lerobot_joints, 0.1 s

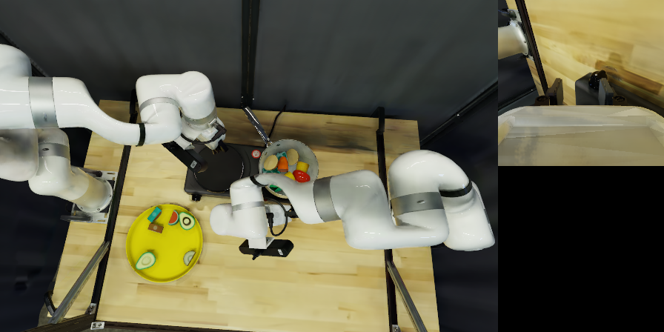R joints 9 38 -95 -6 102 -84, -29 -126 106, 22 -69 -69, 4 71 -70, 46. L joints 18 -11 -57 0 67 -215, 132 133 241, 0 0 -100, -60 -80 0, 56. Camera -204 3 1084, 31 1 -95, 7 -100 1
{"right_j1.pos": 8.6, "right_j2.pos": 38.4, "right_j3.pos": -94.6, "right_j4.pos": -6.4, "right_j5.pos": 102.1, "right_j6.pos": -83.6, "right_grip.pos": 51, "left_j1.pos": 18.0, "left_j2.pos": -10.8, "left_j3.pos": -56.5, "left_j4.pos": -0.1, "left_j5.pos": 66.6, "left_j6.pos": -214.6, "left_grip.pos": 63}

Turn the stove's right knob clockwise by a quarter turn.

{"right_j1.pos": 8.5, "right_j2.pos": 46.1, "right_j3.pos": -100.9, "right_j4.pos": -7.1, "right_j5.pos": 104.6, "right_j6.pos": -85.0, "right_grip.pos": 52, "left_j1.pos": 18.0, "left_j2.pos": -10.8, "left_j3.pos": -56.5, "left_j4.pos": -0.1, "left_j5.pos": 66.6, "left_j6.pos": -214.6, "left_grip.pos": 63}
